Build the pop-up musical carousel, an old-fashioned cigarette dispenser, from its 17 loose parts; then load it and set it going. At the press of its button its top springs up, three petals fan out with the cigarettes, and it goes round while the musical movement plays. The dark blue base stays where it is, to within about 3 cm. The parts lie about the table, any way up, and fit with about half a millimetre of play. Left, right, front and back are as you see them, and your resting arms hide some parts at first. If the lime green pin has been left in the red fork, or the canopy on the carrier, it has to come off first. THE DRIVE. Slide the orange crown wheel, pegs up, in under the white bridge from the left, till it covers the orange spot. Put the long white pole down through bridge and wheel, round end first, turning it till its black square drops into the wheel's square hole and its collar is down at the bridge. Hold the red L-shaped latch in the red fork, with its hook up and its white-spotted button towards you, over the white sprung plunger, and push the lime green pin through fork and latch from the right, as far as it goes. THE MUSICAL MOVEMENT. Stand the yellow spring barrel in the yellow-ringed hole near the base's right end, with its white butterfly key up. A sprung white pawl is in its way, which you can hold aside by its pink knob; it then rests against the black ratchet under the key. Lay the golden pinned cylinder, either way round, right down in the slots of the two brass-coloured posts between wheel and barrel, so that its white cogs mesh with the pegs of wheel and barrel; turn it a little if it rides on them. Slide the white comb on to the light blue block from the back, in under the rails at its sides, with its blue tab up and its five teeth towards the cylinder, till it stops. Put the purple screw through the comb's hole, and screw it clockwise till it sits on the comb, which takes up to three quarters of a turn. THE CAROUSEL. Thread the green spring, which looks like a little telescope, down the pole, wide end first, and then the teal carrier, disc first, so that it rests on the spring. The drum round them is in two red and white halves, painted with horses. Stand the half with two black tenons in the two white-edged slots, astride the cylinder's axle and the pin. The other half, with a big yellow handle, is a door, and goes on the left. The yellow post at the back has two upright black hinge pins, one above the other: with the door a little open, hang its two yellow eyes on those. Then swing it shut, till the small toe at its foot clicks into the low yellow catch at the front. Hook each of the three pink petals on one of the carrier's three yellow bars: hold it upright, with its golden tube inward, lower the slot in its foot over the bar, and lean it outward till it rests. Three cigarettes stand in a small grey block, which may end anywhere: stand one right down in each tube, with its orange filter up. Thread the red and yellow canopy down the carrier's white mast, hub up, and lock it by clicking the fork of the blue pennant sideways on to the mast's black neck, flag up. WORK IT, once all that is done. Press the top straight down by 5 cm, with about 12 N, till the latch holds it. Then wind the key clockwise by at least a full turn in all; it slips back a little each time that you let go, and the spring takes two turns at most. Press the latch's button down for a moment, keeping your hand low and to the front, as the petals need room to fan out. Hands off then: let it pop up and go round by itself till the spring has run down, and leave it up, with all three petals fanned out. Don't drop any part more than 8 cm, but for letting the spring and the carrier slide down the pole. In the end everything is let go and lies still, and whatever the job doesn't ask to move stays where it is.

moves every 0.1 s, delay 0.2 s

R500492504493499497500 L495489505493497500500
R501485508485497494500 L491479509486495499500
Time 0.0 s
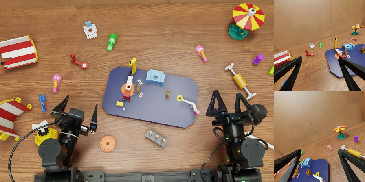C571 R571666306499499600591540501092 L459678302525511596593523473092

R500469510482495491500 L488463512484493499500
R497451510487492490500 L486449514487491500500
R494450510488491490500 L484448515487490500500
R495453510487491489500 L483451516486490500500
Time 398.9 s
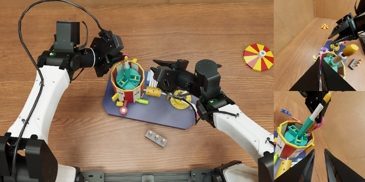C571 R516669332424525561530430565024 L492661334582549529530505405002

hold
hold
hold
hold
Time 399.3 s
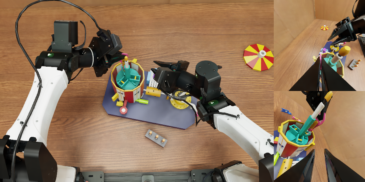C571 R516670331425525561530431566024 L492660333583548529530505405002

L501503500499500502498
L502506500500501504498
L503508500500501506498
L503510501501501506498
L502512503502500505498
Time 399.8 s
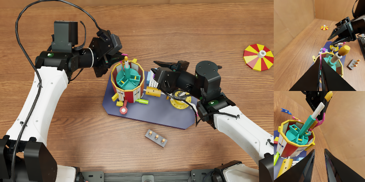C571 R516670331425525561530431566024 L492661333583549528530504405002

L503510503502501504498
L503510501501501504498
L504508501500501503498
L504508501500501503498
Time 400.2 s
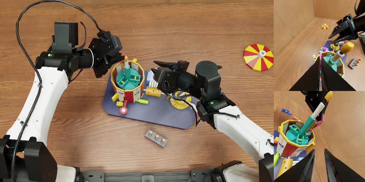C571 R516670331425525561530431566024 L491662333582550529531505405002

L504508501500501503498
L504508501500501503498
L503508501
L501507502
L500506502
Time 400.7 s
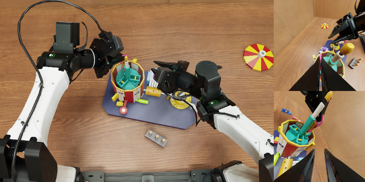C571 R516670331425525561530431566024 L492662333581551529530506405002

L500505501
L500503501
hold
hold
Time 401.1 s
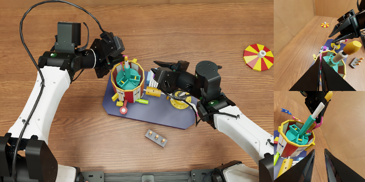C571 R516670331425525561530431566024 L492664333580552529530506405002

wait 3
L501498499
L502497499
L502498499
L501498500
L500499500
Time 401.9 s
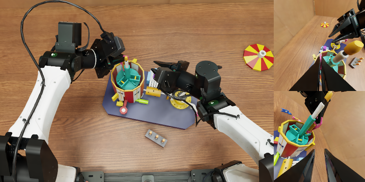C571 R516670331425525561530431566024 L492664333580552528529506405002

L500500500
hold
hold
hold
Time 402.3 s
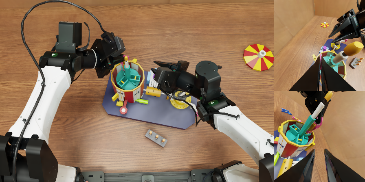C571 R516670331425525561530431566024 L492664333580552528529507405002

hold
L498500500
L497501501
L497502501
L497503500
L497505500
L497506500
L497507501
L497508501
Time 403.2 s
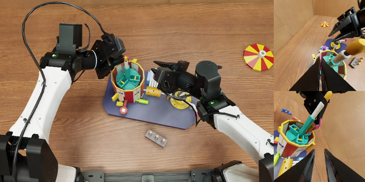C571 R516670331425525561530431566024 L492666333580552528529506405002

L498508501
L498509501
L497506501
L497503500
